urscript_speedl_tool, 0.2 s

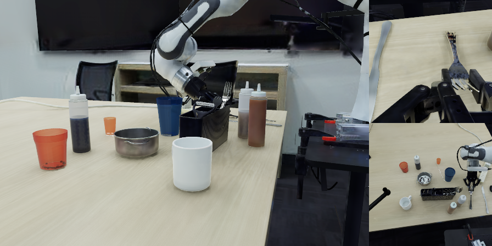R 142 199 1109, 74 55 -39, -47 1 -88, 27. Camera 257, 0 21 98, 100 0 0

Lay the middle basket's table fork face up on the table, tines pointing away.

speedl(in_tool([-0.049, 0.001, 0.013, 0.00, -0.06, 0.00]), a=5)
rq_move(255)
